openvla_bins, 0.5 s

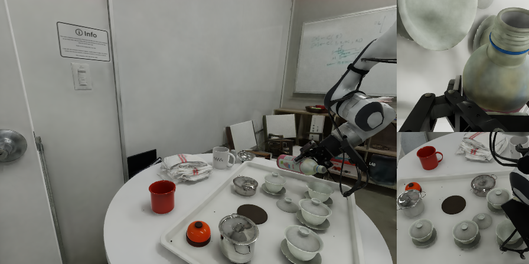R 408 141 767, -71 64 29, -70 -66 -27, 67. Camera 435, 2 -97 -26

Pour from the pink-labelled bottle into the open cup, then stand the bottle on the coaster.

130 124 112 59 134 103 81
